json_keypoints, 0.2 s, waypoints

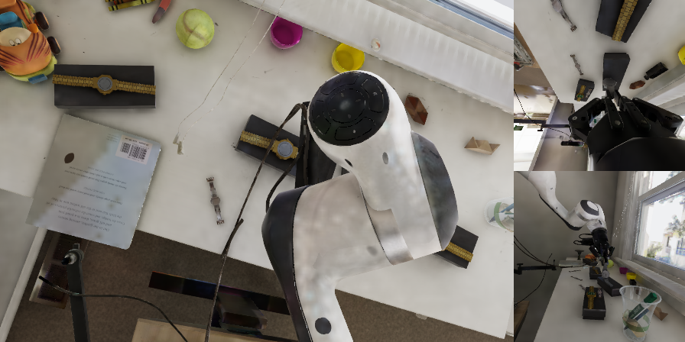R 508 -46 116, 4 -59 -81, 100 9 -1, 16. Camera 388 282 709, 11 -19 -98, 19 -96 21
{"arm": {"points": [503.6, 24.8, 212.9, 490.4, -47.4, 116.2, 526.4, -44.3, 115.8]}}

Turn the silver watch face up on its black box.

{"arm": {"points": [499.6, 31.4, 192.5, 497.1, -39.1, 94.9, 517.0, -37.0, 95.0]}}
